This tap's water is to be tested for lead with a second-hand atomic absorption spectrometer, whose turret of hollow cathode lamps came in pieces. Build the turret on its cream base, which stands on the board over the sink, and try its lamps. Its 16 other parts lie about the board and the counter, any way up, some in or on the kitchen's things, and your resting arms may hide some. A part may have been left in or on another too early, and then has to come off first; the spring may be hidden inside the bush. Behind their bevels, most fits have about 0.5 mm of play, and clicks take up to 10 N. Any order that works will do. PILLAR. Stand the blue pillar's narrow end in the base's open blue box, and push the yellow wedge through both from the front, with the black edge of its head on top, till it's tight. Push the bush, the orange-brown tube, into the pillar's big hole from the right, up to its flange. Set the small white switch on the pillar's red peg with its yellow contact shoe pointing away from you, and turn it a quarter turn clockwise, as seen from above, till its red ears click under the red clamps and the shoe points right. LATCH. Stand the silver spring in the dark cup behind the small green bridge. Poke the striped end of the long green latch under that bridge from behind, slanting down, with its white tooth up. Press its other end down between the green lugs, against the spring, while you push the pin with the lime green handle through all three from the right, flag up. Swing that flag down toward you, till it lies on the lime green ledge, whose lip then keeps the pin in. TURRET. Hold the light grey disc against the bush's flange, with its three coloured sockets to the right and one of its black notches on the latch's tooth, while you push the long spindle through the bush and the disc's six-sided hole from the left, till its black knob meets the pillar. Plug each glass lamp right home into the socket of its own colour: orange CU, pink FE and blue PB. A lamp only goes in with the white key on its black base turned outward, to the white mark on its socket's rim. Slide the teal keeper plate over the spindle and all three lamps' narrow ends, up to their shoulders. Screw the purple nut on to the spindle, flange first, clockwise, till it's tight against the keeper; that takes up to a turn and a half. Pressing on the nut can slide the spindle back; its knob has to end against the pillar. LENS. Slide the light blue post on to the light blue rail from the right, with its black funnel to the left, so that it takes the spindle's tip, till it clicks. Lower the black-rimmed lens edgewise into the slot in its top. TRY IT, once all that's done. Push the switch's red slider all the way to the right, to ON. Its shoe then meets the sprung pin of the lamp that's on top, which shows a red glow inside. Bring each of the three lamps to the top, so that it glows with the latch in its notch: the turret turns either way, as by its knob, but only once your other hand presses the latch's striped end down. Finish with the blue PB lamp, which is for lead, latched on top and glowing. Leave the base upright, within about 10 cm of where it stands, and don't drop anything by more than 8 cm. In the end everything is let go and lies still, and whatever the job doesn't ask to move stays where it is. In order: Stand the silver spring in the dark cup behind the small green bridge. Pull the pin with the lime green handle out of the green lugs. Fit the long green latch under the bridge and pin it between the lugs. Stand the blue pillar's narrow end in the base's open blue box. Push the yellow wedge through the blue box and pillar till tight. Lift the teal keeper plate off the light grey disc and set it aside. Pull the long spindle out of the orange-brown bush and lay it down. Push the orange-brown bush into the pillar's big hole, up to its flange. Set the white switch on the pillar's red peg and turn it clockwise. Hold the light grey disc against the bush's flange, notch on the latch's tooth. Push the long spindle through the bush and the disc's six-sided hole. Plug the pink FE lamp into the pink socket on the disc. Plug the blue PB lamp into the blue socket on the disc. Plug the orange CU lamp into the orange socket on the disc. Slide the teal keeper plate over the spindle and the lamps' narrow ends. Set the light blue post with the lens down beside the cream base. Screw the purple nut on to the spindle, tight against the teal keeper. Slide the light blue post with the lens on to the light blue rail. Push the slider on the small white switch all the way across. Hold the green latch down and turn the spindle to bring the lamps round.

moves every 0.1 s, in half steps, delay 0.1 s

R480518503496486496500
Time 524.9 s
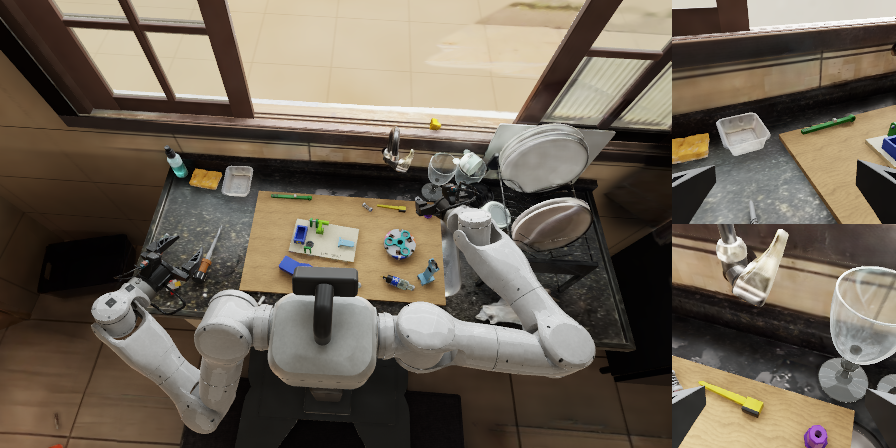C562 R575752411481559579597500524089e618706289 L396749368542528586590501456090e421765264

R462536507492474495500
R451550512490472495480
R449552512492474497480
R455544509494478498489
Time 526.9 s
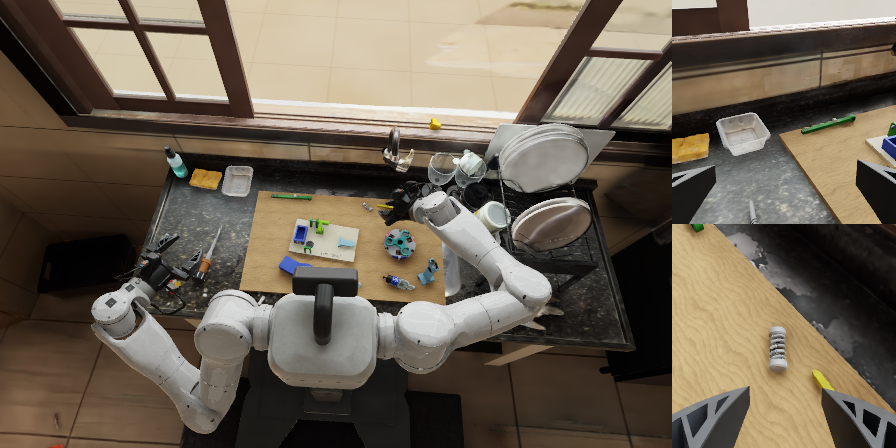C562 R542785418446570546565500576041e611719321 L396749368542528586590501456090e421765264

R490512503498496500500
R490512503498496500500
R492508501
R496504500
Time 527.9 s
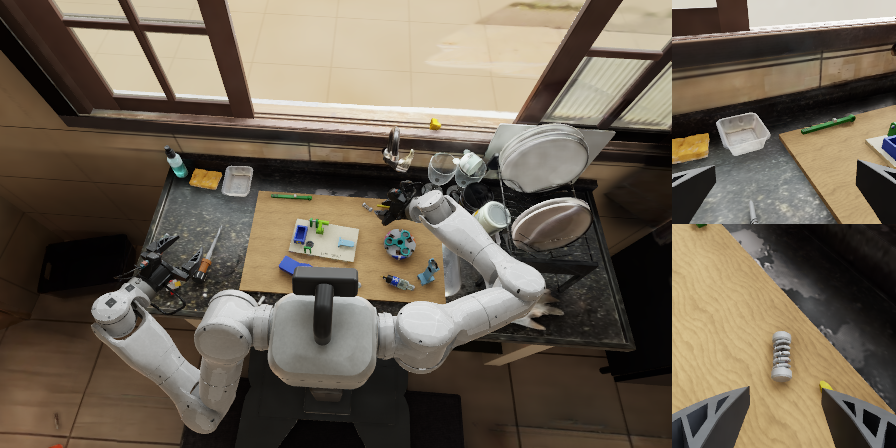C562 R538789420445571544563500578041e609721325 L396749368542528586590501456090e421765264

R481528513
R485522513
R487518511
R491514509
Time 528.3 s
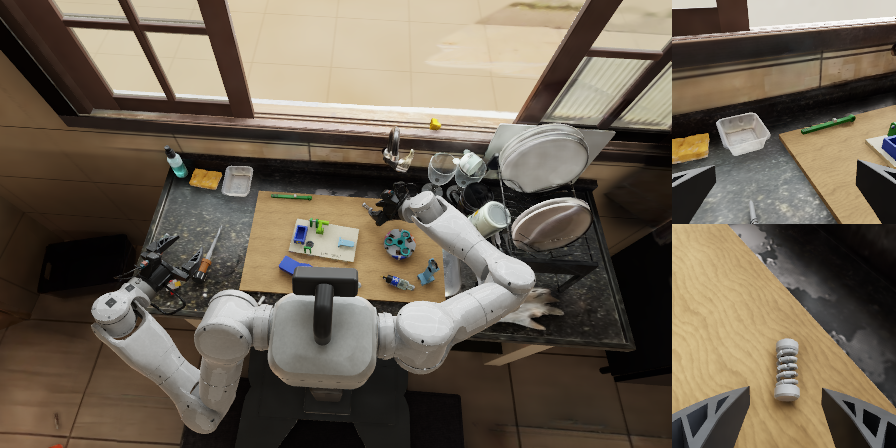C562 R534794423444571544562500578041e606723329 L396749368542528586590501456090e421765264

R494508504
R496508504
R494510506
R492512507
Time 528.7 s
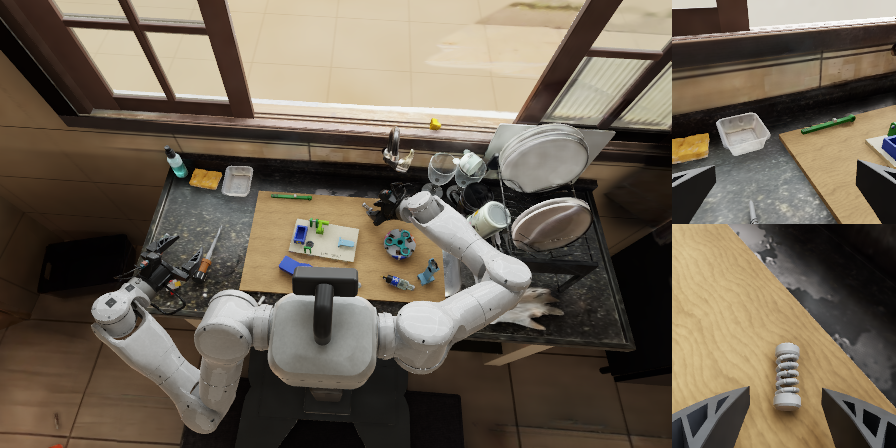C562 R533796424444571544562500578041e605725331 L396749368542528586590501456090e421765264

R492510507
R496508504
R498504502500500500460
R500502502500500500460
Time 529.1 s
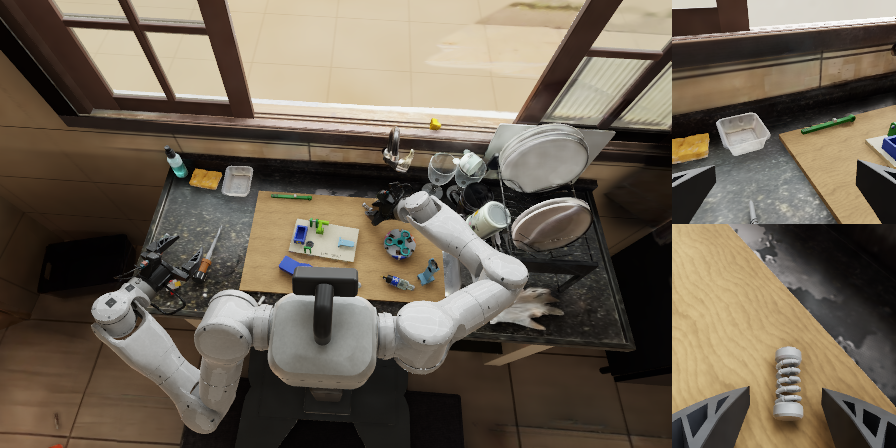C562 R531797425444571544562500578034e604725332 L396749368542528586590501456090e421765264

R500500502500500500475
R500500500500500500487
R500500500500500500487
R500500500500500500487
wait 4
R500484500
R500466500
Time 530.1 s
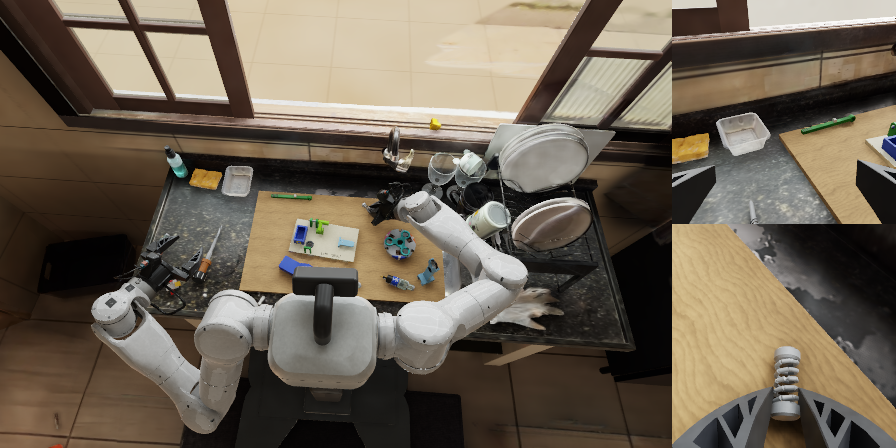C562 R532797425444571544562500578015e604725332 L396749368542528586590501456090e421765264

R500452502
R500448504
R488452495508488495490
R475454486515478489490
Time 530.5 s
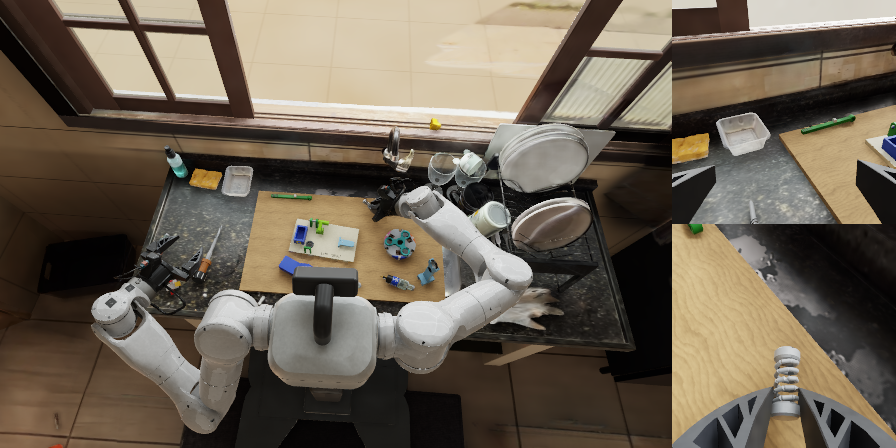C562 R531790424445571543561499579015e605723331 L396749368542528586590501456090e421765264

R475466484519472487490
R481478487519470487490
R487484491519470485490
R485484489521470484490
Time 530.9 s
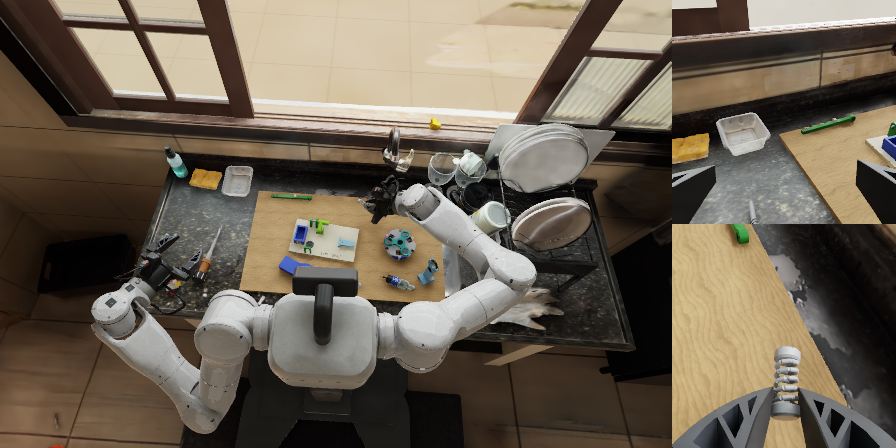C562 R527784422443571541543483589015e606719331 L396749368542528586590501456090e421765264

R481484487521470486490
R481486485519470487490
R483486487519470487490
R481486487521468486490
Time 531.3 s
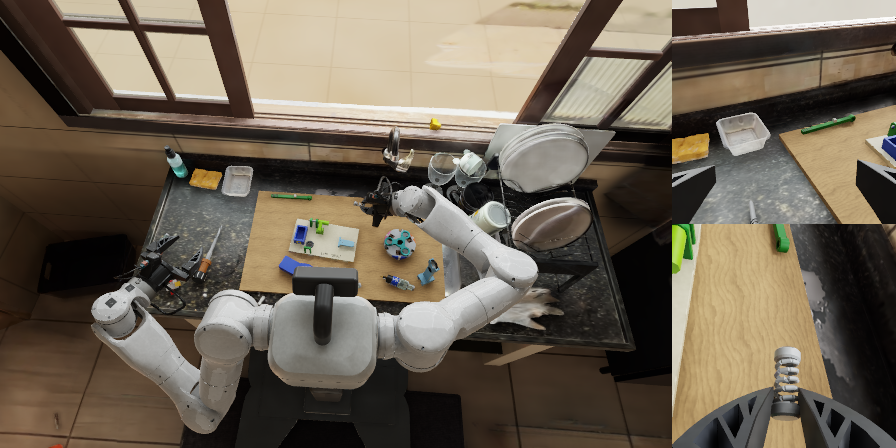C562 R524782419442571539520466592015e606717332 L396749368542528586590501456090e421765264

R479488485521468486490
R477488486519470487490
R477488486519470487490
R475488486521468488490
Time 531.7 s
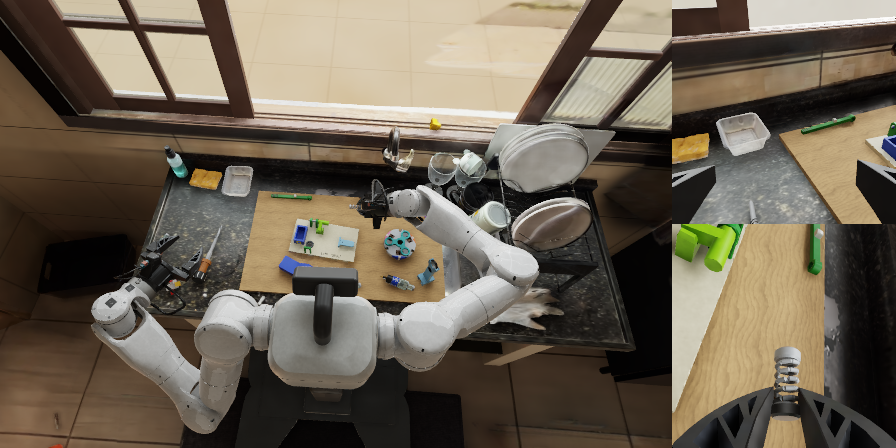C562 R520780417441572537496452587015e606715332 L396749368542528586590501456090e421765264

R475490484521468488490
R477490482521470486490
R475490482521470488490
R475490482521468488490
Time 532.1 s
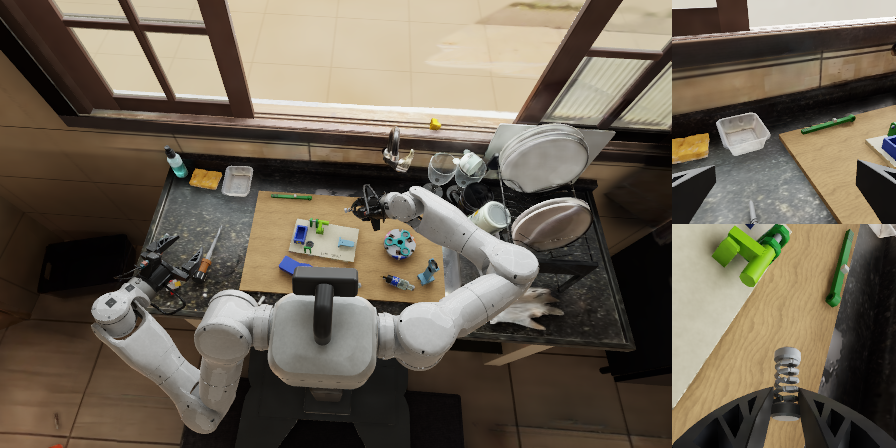C562 R515778414439572534472440575015e605714333 L396749368542528586590501456090e421765264

R475492484521468488490
R473490484521468488490
R473492484521470488490
R473492484521470490490
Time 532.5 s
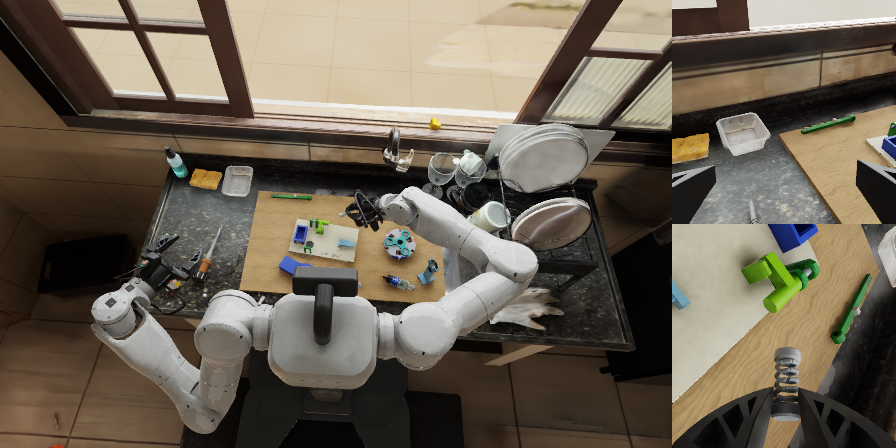C562 R511777410438572531451433556015e605713335 L396749368542528586590501456090e421765264

R473492482521468490490
R475494484521468490490
R473492484523470490490
R473494482523470490490
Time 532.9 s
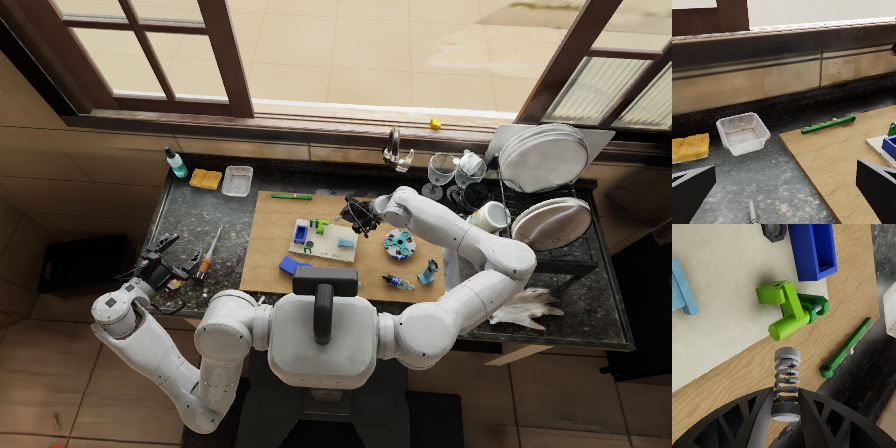C562 R506776407437572529435431532015e604712336 L396749368542528586590501456090e421765264

R470494480522468492490
R473496482522468492490
R475496484523470490490
R473496482523470490490
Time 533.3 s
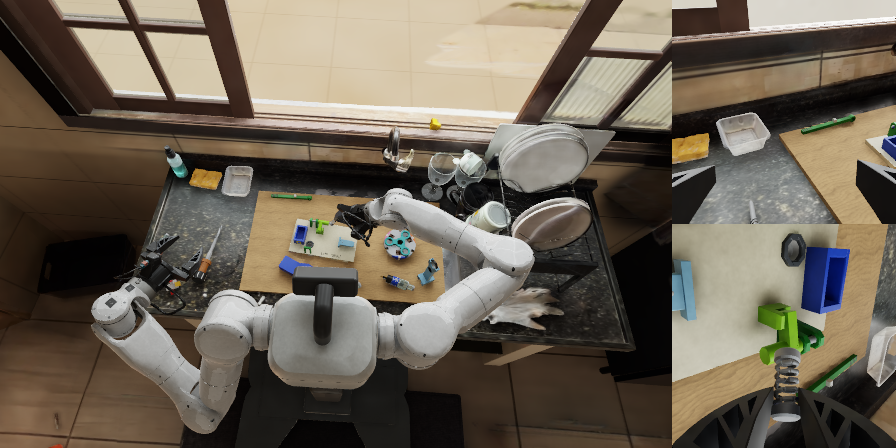C562 R501776404436572527426433505015e603711338 L396749368542528586590501456090e421765264

R473496482522468492490
R473496482522468492490
R475498484522468492490
R475498482524468492490
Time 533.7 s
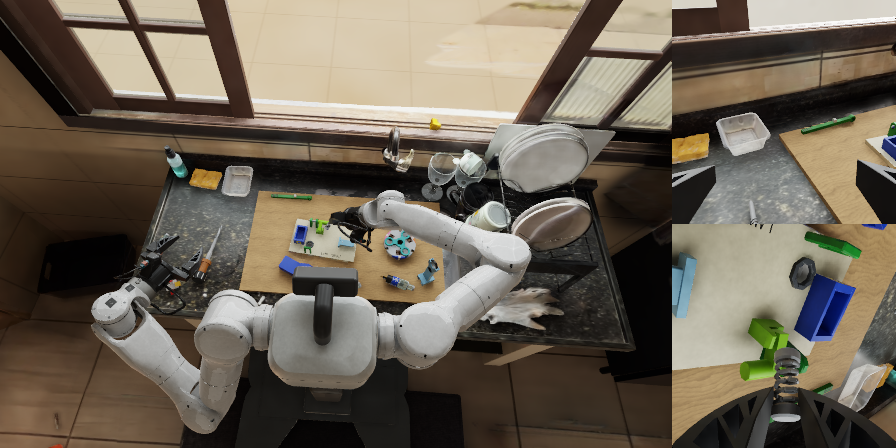C562 R496775401435572524424439477015e601711339 L396749368542528586590501456090e421765264

R477498484524470494490
R475498482522468494490
R477500484522468492490
R477500486524470492490
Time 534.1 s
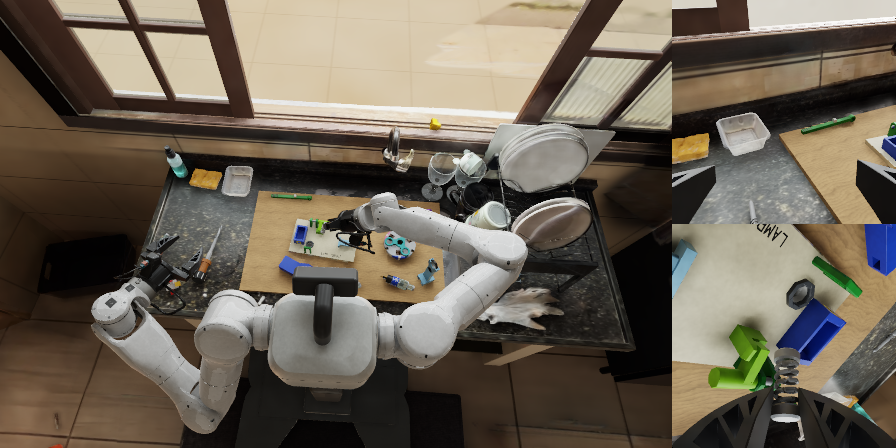C562 R491776397434572521430449450015e600711341 L396749368542528586590501456090e421765264

R479500485524470494490
R477502484522468494490
R479502485524470494490
R481502487524470494490
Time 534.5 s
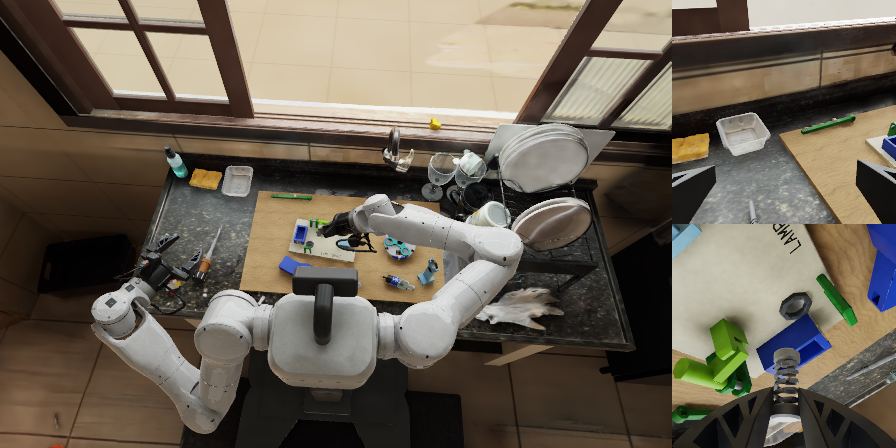C562 R487776395433572518441463428015e598710343 L396749368542528586590501456090e421765264

R481502485524470494490
R481504487524470494490
R481504487524468496490
R483504489524470496490
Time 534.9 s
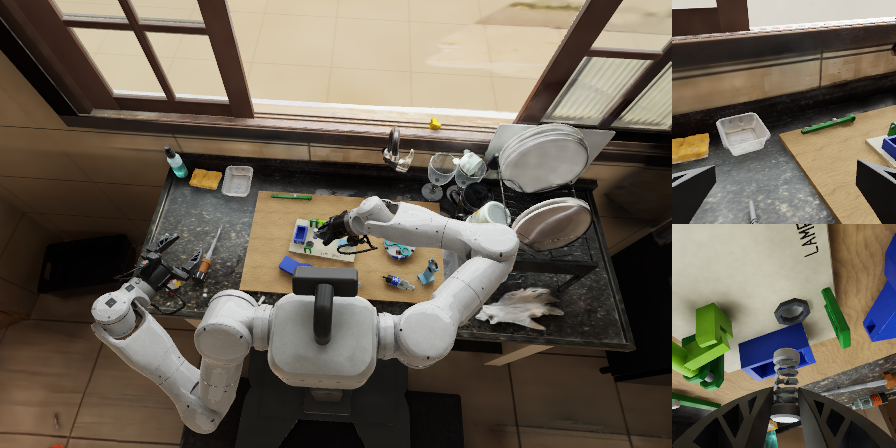C562 R483777392432571516458480411015e596709346 L396749368542528586590501456090e421765264

R485506491524470494490
R485506491524470494490
R488510495516480497490
R492514495506492500490
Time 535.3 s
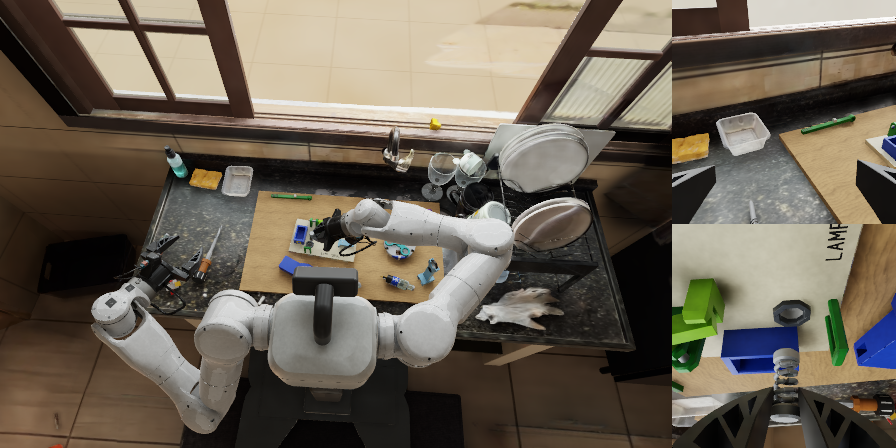C562 R480779390431571514478497403015e593707348 L396749368542528586590501456090e421765264

R494514494
R494514494502496500490
R494512496
R494512496502496500490
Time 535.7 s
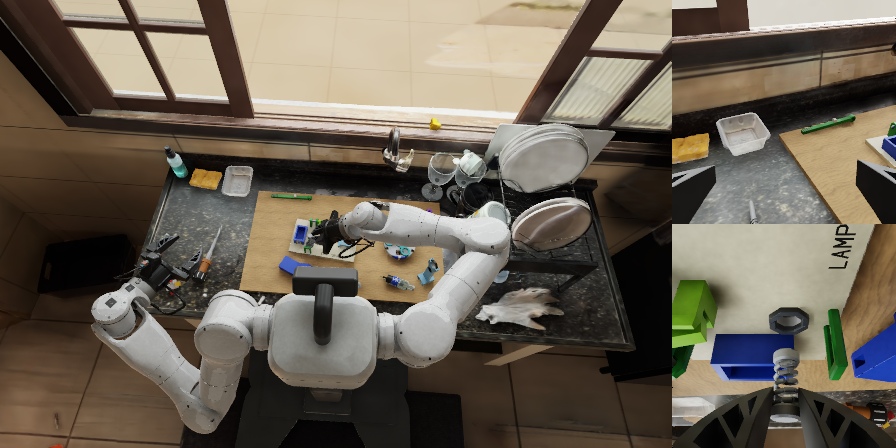C562 R479781389431571513481500402015e592708349 L396749368542528586590501456090e421765264

R494512496
R496508496
R498502498
hold
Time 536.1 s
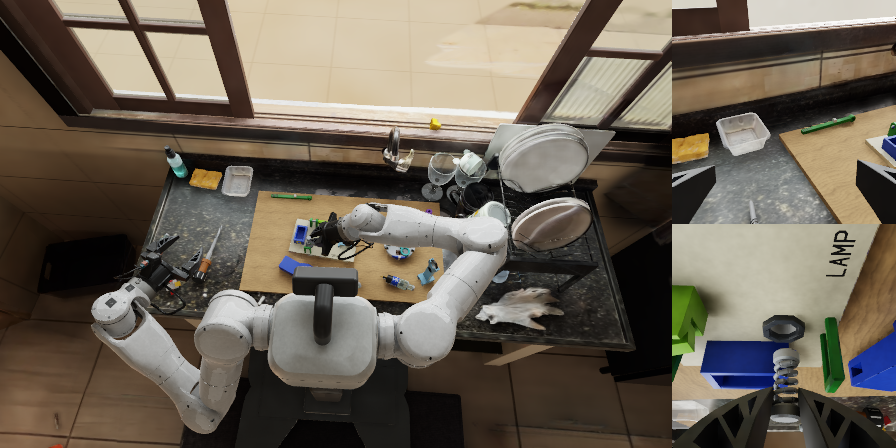C562 R478783388431571512483500402015e591709350 L396749368542528586590501456090e421765264

hold
R500502502
R498504502
R498508502
R498508502
R500506502
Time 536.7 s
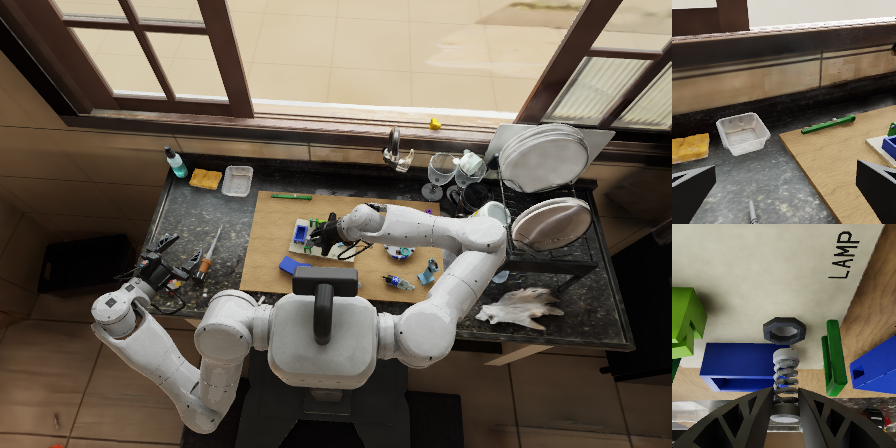C562 R477784388431571512483500402015e591709350 L396749368542528586590501456090e421765264

hold
hold
hold
R500504502
R500508502
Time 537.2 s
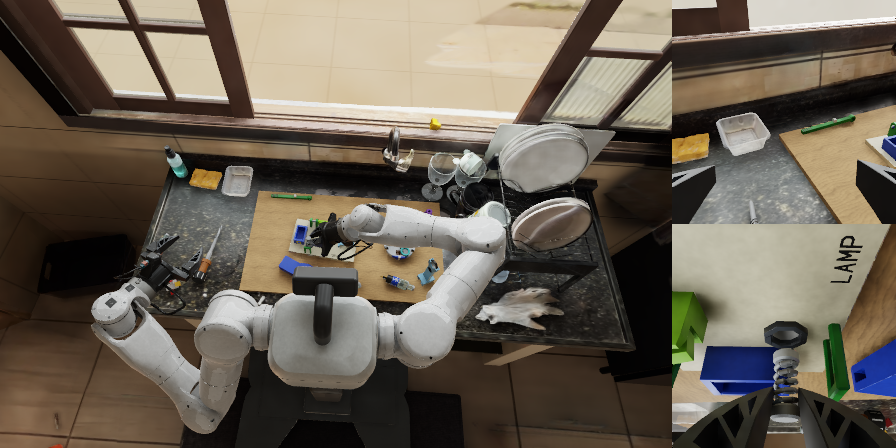C562 R477785389431571513483500402015e590710350 L396749368542528586590501456090e421765264

R500514502
R500514500
R500514500
R500514500
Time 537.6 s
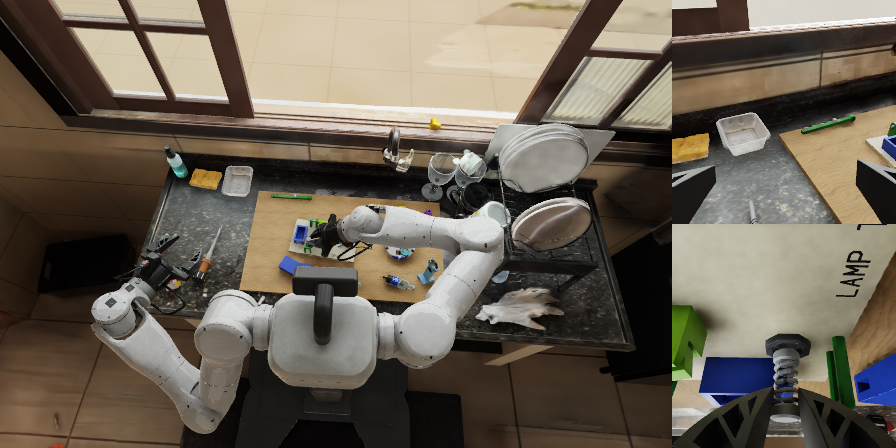C562 R477787389431571513483500402015e590710350 L396749368542528586590501456090e421765264

R500510500
R500510500
R500514500
R500510500
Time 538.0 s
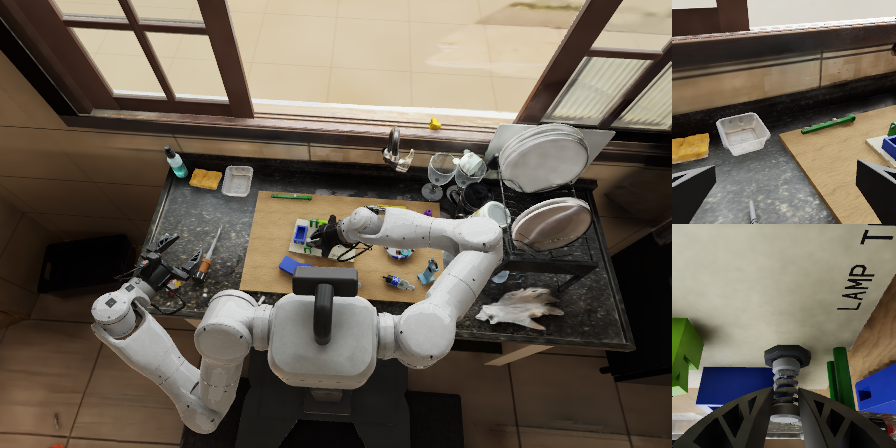C562 R477789389430571512483500402015e589711351 L396749368542528586590501456090e421765264

R500504500
hold
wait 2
R500502500500500500514
R500502500500500500511
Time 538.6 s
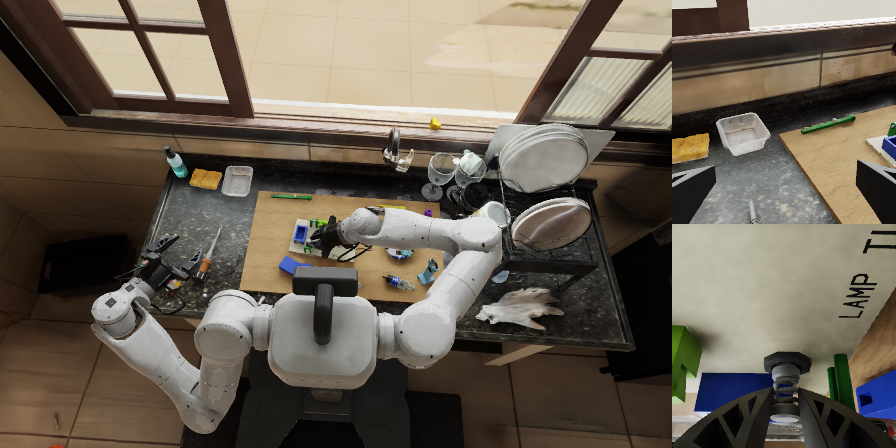C562 R477789389430571512483500402016e589712351 L396749368542528586590501456090e421765264

R502504500500500498508
R500500500
hold
hold
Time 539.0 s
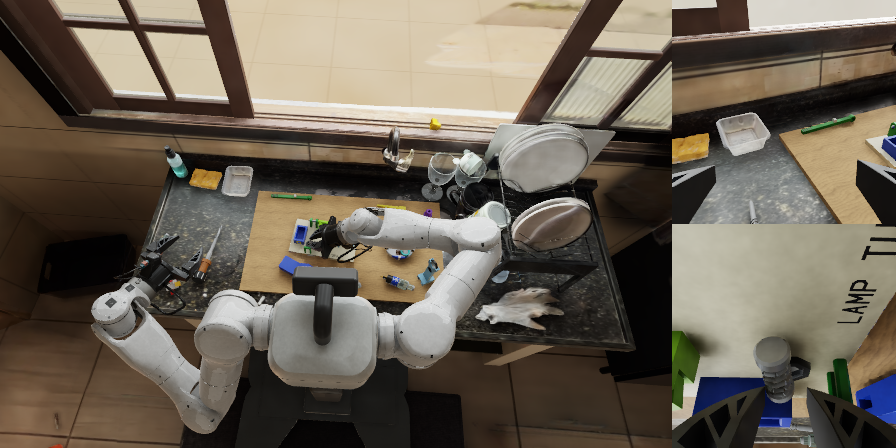C562 R477790389431571512483500402024e589712351 L396749368542528586590501456090e421765264

R510484499
R522472496
R528468496
R526468494
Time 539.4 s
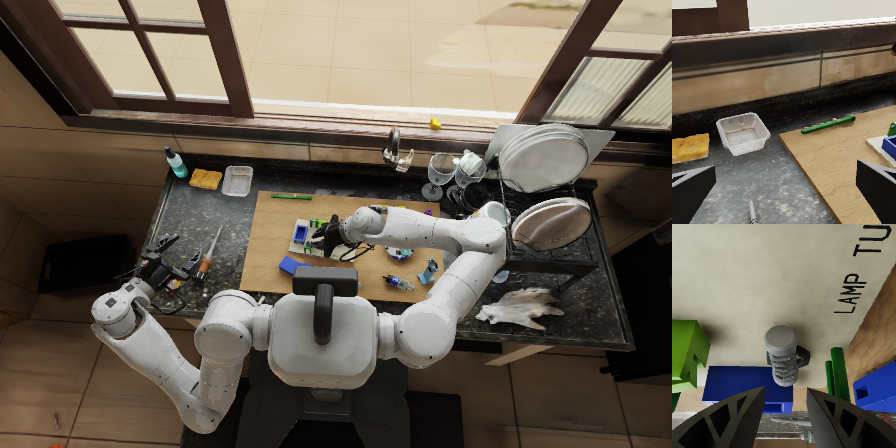C562 R480787389431571513483501402024e591710349 L396749368542528586590501456090e421765264

R516482495
R506494498
hold
hold
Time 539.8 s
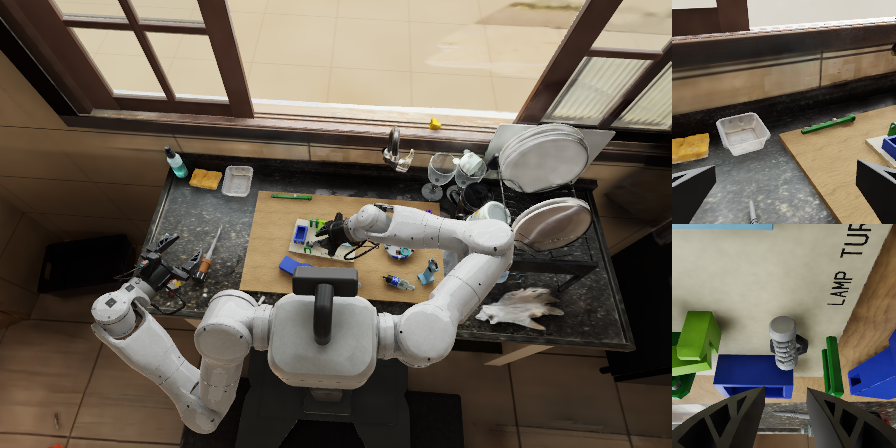C562 R483784388431571513482501402024e594708347 L396749368542528586590501456090e421765264

hold
R516506497498498506505
R532510496499496510505
R542518499497498508508
R536514497497500508506
R528512498498500506500
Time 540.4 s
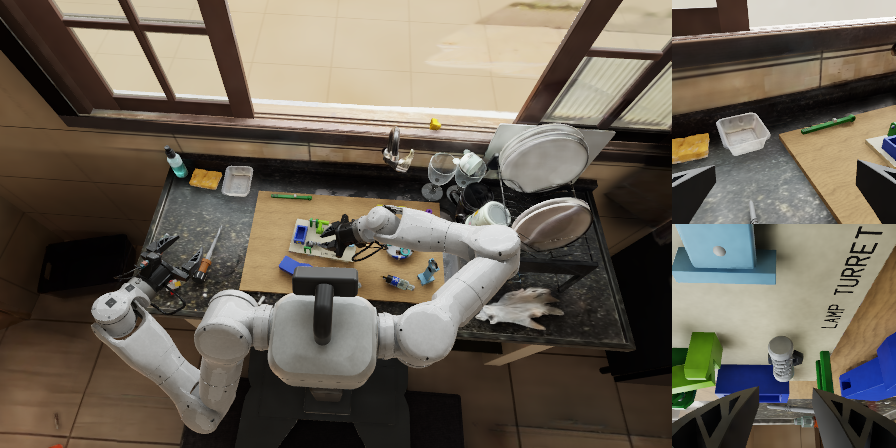C562 R488785387426567510485499401032e598709344 L396749368542528586590501456090e421765264

R516510499
R512508499498500504505
R514506499498498504505
R518510499498500502500
